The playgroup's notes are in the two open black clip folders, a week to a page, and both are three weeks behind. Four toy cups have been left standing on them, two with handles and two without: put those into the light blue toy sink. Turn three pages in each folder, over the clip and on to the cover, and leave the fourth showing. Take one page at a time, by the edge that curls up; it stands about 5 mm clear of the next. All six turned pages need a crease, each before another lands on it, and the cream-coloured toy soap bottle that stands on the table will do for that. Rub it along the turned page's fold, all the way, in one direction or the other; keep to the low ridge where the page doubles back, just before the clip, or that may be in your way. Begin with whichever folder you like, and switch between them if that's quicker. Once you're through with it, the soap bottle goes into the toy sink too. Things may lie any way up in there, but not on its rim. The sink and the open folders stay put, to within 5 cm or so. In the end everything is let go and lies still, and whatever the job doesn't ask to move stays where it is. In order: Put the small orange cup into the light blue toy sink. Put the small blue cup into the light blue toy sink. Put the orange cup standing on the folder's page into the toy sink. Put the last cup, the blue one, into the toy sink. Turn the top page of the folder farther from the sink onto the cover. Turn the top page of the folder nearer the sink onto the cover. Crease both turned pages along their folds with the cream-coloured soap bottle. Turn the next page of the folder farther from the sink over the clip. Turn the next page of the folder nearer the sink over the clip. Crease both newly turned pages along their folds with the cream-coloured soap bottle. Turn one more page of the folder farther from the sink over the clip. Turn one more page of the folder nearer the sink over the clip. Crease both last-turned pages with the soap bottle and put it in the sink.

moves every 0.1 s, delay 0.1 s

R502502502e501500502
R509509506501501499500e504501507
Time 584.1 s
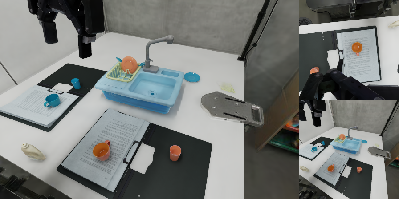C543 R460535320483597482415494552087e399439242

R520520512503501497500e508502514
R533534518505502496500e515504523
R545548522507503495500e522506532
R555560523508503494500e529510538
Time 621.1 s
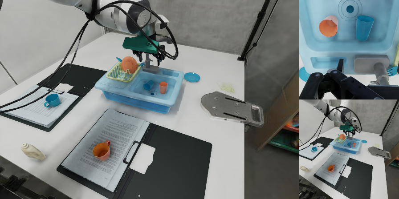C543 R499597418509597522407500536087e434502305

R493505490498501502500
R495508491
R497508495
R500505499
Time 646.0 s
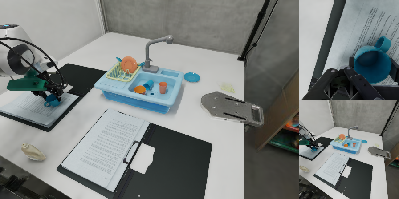C543 R382631391499600506400499499057e391481310

hold
hold
hold
hold
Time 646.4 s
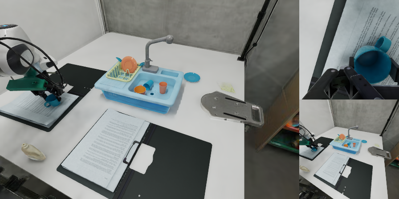C543 R382631391500600506400500499057e390481310

R500491499
R500481499
R500461499
R500442499
R500446496
R500457491
R499473486
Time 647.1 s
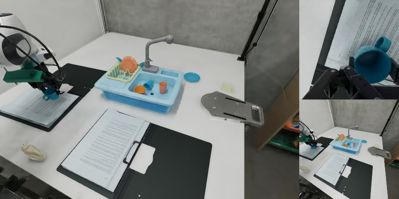C543 R382622395500600507400500499057e390476307

R498486484
R497491486
R498494491
R499495497
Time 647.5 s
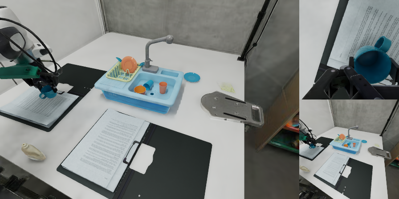C543 R382618391501600506400501499057e390472304

R500496500
R501498502
R501500503
R500501502
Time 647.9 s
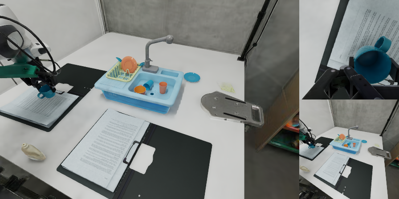C543 R382616390500600506400500499057e391471303

R499502502
R498502502
R499502502
R499502502
R500502502
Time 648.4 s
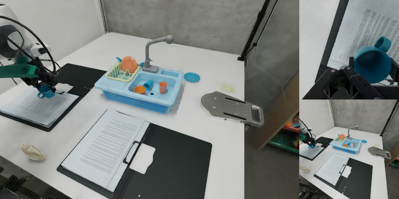C543 R382616390500600506400500499057e391471303

R500502502
R500502502
R514499502500501500490
R528496502500502500490
R541493502500503500490
R549490502500504500490
R550487502500504500490
R548484501500504500490
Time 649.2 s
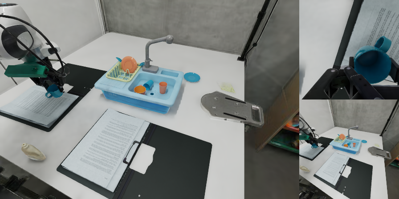C543 R393616391499600506400499504057e395470303

R546484501500503500490
R545484500500503499490
R545484500500503499490
R545485500500503499490
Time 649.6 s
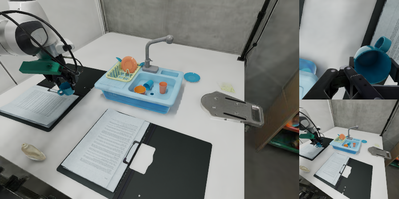C543 R409612391500600506400499509057e402469301

R546485500500503500490
R547485500500503500490
R548485501500504500490
R548485501500504499490
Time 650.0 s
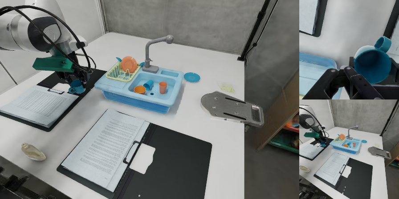C543 R421609391499600506401499512057e406468299

R548486501500504499490
R548487501499505499490
R537489501499504500490
R538491502500504500490
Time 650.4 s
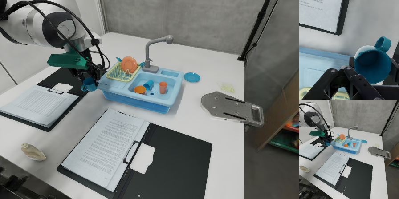C543 R435606390500600505402499518057e411468298

R540492503500505500490
R538494503500505499490
R543496503500507499490
R546498504500508499490
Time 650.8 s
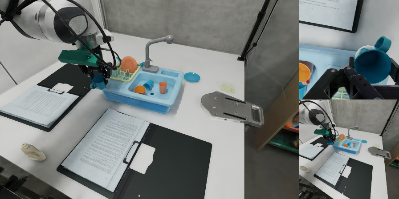C543 R447603390500600505403499525057e415468297

R546500505500508499490
R549502506500510499490
R550504506500511500490
R552504507500512500490
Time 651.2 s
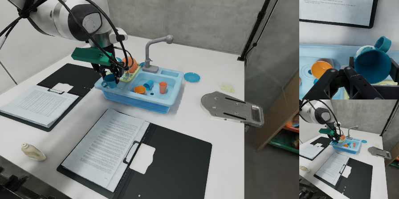C543 R459602389501600506405499532057e418470297

R539505507500509499490
R540505508499510499490
R541505508499512499490
R547504508499514499490
